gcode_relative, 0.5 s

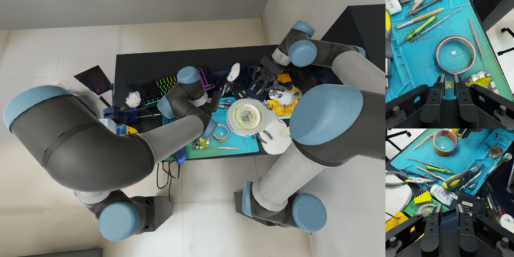R 524 -253 116, -32 38 -87, 76 64 0, 26. L 390 -27 60, -31 -32 -90, -92 33 20, 13. Camera 75 56 898, 32 0 -95, -5 -100 -2

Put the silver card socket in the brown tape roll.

T1 G91 G1 X0.0 Y0.0 Z0.0 A0.0 B0.0 C0.0 S26.0
T2 G91 G1 X-19.2 Y-25.5 Z-20.5 A3.0 B-1.2 C4.8 S0.0
